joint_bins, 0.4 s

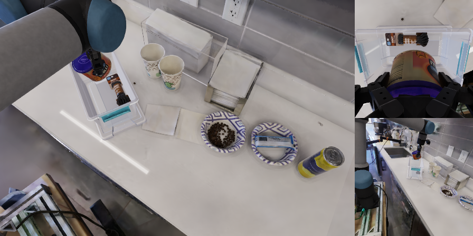R joints -168 -81 93 -96 -85 35, 482 257 220, -12 6 -99, -40 -92 0, 80. Camera 302 -206 725, 35 29 -89, 65 -76 0

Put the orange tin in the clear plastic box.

129 135 140 109 128 129 120
